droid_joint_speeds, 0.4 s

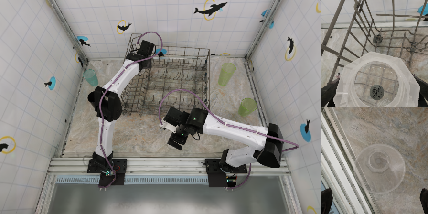R joints 66 77 65 -63 -1 -1, 112 -51 151, 10 25 -96, 92 -40 -1, 96. L joints -26 128 123 -48 -31 -17, 548 148 192, 68 25 -68, 14 -97 -22, 71. Camera -177 -10 954, 49 4 -87, 1 -100 -4

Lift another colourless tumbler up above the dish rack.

[0.00, 0.00, 0.00, 0.00, 0.00, 0.00, 0.00, 0.00, -0.01, -0.01, 0.00, 0.00, 0.00, 0.69]
